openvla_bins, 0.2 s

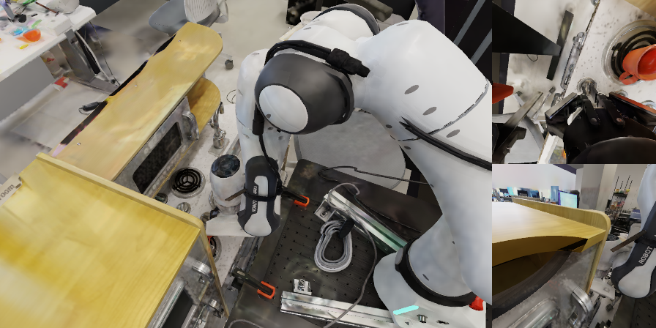R -44 203 961, 1 60 80, -100 -2 3, 19. Camera 922, -1 -59 -80

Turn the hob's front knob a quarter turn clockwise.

128 128 128 128 128 128 56
